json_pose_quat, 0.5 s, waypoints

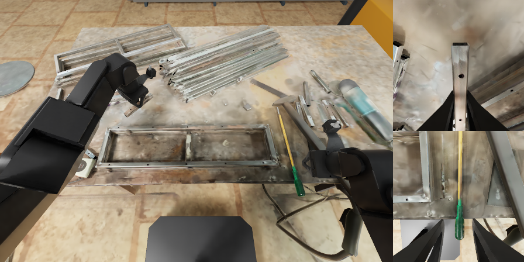R 390 -310 111, 35 1 -94, 1 -100 0, 37. L 634 240 78, 0 1 -100, -65 -76 -1, 15. Base. Camera 219 24 592, 50 0 -87, 0 -100 0
{"right": {"position": [0.390, -0.310, 0.111], "rotation": [0.003, -0.984, -0.006, -0.177], "gripper": 0.037}, "left": {"position": [0.634, 0.240, 0.078], "rotation": [0.007, -0.938, 0.347, 0.001], "gripper": 0.015}, "base": [0.000, 0.000, 0.000]}

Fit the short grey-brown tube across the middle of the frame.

{"right": {"position": [0.390, -0.309, 0.111], "rotation": [0.003, -0.984, -0.005, -0.178], "gripper": 0.038}, "left": {"position": [0.535, 0.112, 0.080], "rotation": [0.005, -0.996, 0.068, -0.057], "gripper": 0.000}}
